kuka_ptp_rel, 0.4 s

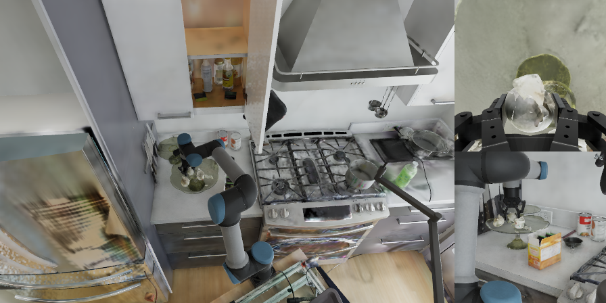R joints -180 -71 81 -100 -90 -13, 627 128 140, -1 -1 -100, 22 -98 0, 45. Camera -434 442 1503, 59 -32 -74, -48 -88 0

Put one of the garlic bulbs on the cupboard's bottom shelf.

PTP_REL {A1 -0.05, A2 -0.88, A3 -2.86, A4 3.75, A5 0.00, A6 -0.05}
GRIP(4.6)
